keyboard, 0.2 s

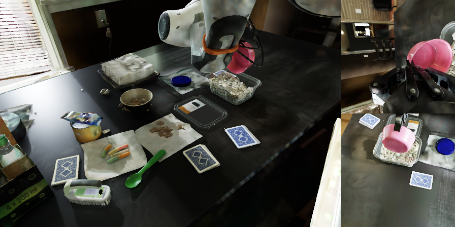R 233 290 797, 76 34 55, -29 94 -19, 5. Camera 490, -3 60 80, 100 5 0

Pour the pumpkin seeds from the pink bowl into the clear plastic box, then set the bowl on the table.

> d5 f1 w4 k5 j7 x5
